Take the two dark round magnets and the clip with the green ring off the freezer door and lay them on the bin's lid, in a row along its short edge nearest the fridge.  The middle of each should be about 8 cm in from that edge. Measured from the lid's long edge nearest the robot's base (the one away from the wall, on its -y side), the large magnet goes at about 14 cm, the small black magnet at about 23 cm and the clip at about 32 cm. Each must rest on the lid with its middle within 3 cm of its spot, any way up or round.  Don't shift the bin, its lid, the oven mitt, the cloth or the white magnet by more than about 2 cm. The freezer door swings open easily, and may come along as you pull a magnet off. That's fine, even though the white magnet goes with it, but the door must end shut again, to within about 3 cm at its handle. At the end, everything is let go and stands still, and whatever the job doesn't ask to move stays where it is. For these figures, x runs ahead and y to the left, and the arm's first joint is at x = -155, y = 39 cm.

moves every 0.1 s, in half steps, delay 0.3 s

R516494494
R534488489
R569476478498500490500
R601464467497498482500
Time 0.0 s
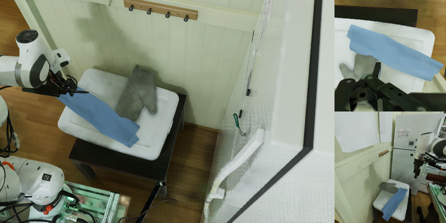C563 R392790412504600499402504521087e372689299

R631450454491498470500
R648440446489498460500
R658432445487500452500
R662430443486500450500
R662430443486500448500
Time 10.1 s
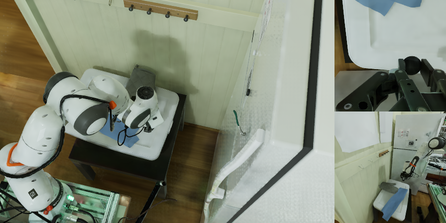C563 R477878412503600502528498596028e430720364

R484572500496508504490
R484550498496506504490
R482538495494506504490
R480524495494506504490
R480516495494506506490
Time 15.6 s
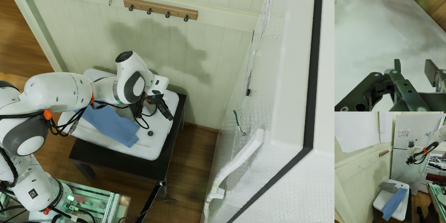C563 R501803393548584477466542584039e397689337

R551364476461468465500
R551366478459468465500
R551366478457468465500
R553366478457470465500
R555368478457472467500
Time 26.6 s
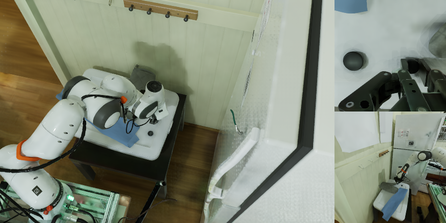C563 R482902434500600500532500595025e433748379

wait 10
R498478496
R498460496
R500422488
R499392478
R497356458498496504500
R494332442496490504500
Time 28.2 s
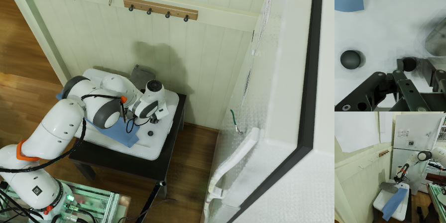C563 R483900435501600500532499595032e432746379

R492318424496480506517
R493312412496472506517
R491316404496466504514
R489320402496464504505
R489326400494462498500
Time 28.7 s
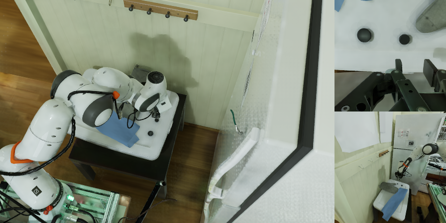C563 R487876431503600501529499596040e428728372

R489330402490462492500
R493334400485460480500
R495338400481462471500
R497342398475462463500
R499344398473464461500
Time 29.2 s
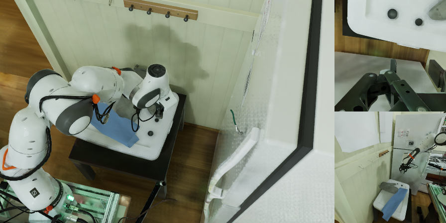C563 R490844417505600499510500599050e418706357

R499344400471468459500
R503346402471470459500
R507346402469470457500
R509346402469472457500
R511346402467472457500
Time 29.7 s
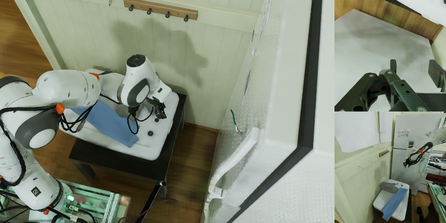C563 R494816402530595489490515598050e401692341

R513346402467472457500
R517346402465474457500
R521346403465474457500
R523346403463474457500
R523344405461472457500
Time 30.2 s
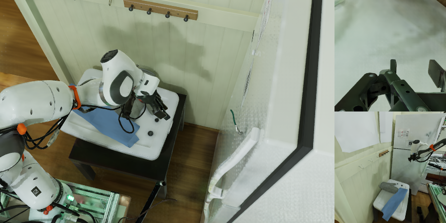C563 R497788387556580480479536591050e384686325

R523344407457474457500
R523344409455474457500
R525342411455476457500
R527342413453478457500
R529344417453478457500
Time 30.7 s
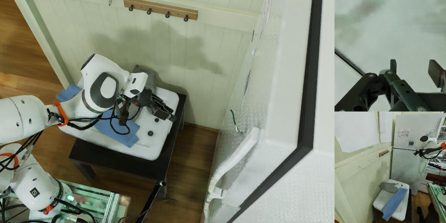C563 R503760371578558477480558579050e369687311

R532346423453478459500
R538350427453480459500
R542350429453482459500
R552346434457484463500
R562342438463486465500
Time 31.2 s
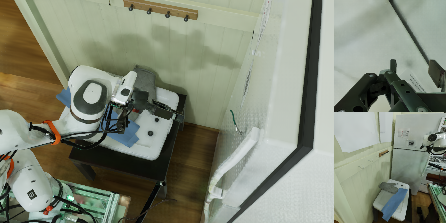C563 R510732356593528476491580559050e357691304

R578348444473490473500
R589358453481492479500
R599390467486494490500
R609418481488496496500
R602450493488496498500
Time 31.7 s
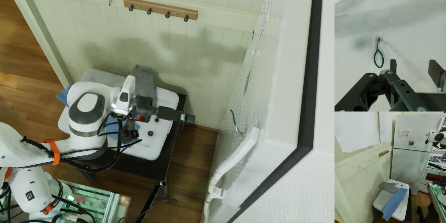C563 R518705343598502479507590543050e354692302

R594470503488496500500
R582482508488496500500
R574484508490494500500
R564484508492494498500
R558484506494494498500
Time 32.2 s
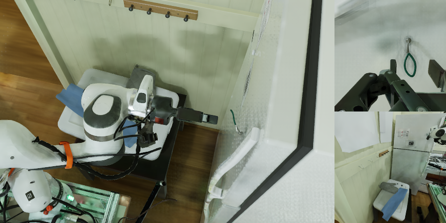C563 R531694336598499479510591541050e363689305

R544486507494496498500
R534488511494496498500
R524488513494496498500
R520488513494494498500
R518488511494496498500
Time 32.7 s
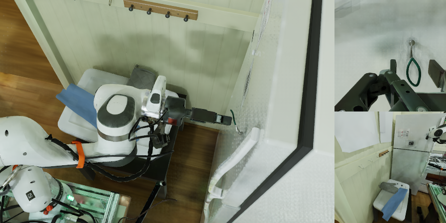C563 R539693336598499480509591540050e370687308

R516488508494496498500
R514492508494496498500
R512496506
R508498502
hold
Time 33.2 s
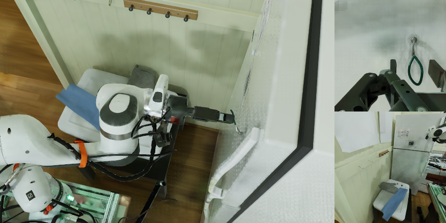C563 R540692337598498481510592539050e372687309

hold
hold
R496500500
R496500500
R496500500
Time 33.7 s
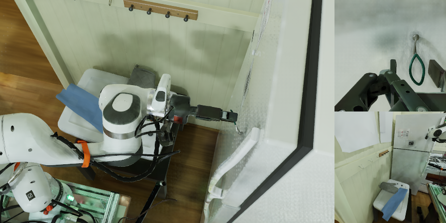C563 R542692337598497482510592537050e373687310

R496500500
R496500500
R496500500
R496500500
R498506506502500500460
R502512512502500500460
R502512512500500500460
R502512508500500500463
R502512504500502500472
R502510502500502500478
R504508500502500508478
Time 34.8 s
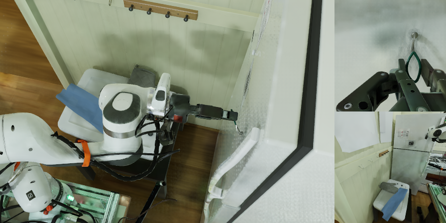C563 R542692339598497483509592538024e374687310

R506506498504496514478
R508504496505492526490
R510496492505488532490
R510488490505486536490
R512486490505484536490
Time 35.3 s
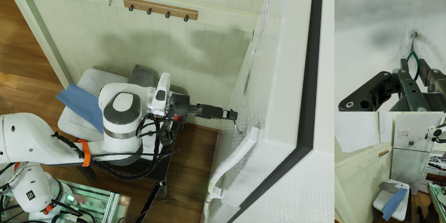C563 R542693339599501484506591540021e374687310

R512486492505482534490
R512488494503482534490
R506492500503482534490
R496496502503484534490
R461522519499494538490
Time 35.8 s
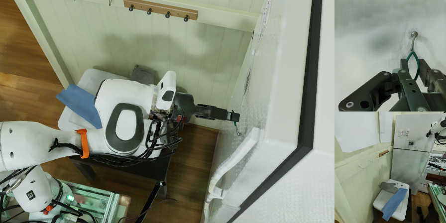C563 R543692338597524493482587546021e374687308

R431544538495502540490
R410578565491508544490
R397602585489510548490
R399626595488510552490
R407636599490510552490
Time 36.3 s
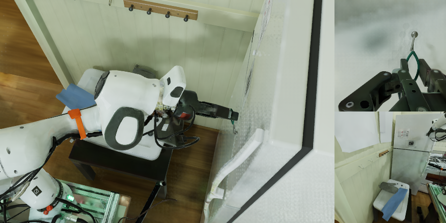C563 R540693340590542498463581546021e375688302

R417642598492510554490
R427644598492508554490
R435646600494508554490
R441646602494506552490
R447642604496504550490
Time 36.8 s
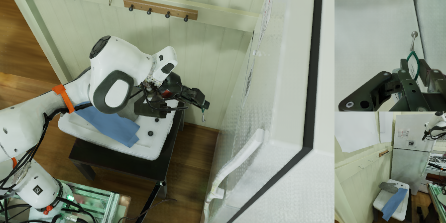C563 R524713358574566489444570544021e374688305

R451640605498502550490
R455638605500500550490
R457638605502498550490
R459638605506496550490
R463640605509494548490
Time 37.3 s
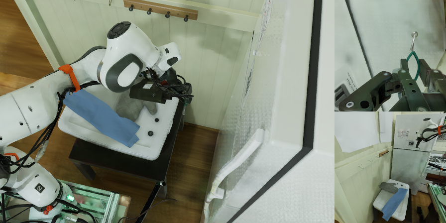C563 R513741377552585488427551544021e382686315

R465640603511490548490
R467640603515488546490
R473642605517488543490
R477644607517488537490
R479648607515488530490
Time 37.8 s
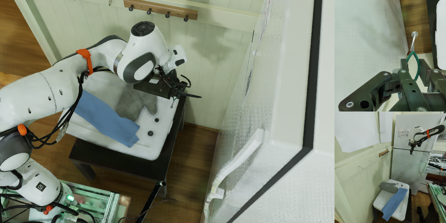C563 R505767396526596494415526546021e392688329

R479650607513488524490
R479652607509488518490
R479654607506488512490
R479656607504490508490
R479658605504490506490
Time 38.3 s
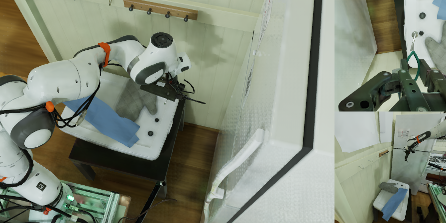C563 R500794414507600504410505543021e402693345

R481660603504490506490
R483662600504490504490
R487664596502490504490
R489668594502492504490
R491670592502492504490
